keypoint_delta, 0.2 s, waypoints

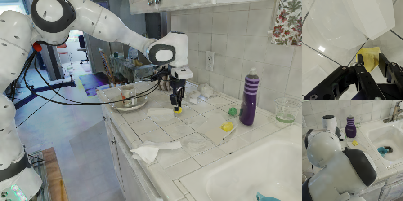R 96 415 824, -2 100 1, 48 0 88, 30. Camera 460, -3 41 91, 100 8 0

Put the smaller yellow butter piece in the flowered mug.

R497494500503500504499500496
